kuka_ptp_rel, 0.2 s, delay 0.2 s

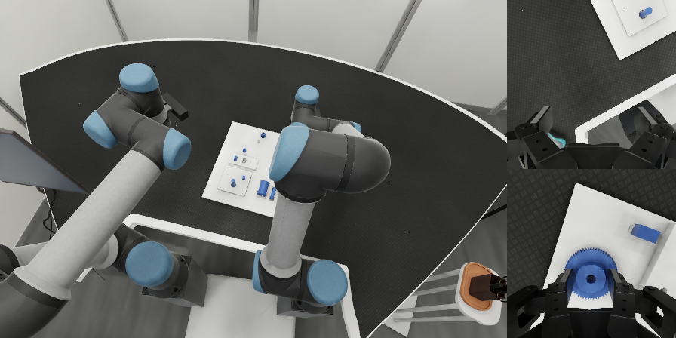R joints -186 -66 109 -133 -90 75, 566 -170 39, 0 0 -100, -99 -16 0, 37. L joints -203 -116 117 -89 -90 17, 326 259 295, -3 2 -100, -64 -77 0, 85. Camera -124 -36 1061, 47 2 -88, 9 -100 2

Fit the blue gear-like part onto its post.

R: PTP_REL {A1 0.55, A2 -0.74, A3 -0.41, A4 1.09, A5 -0.02, A6 -0.38}
R: GRIP(0.4)
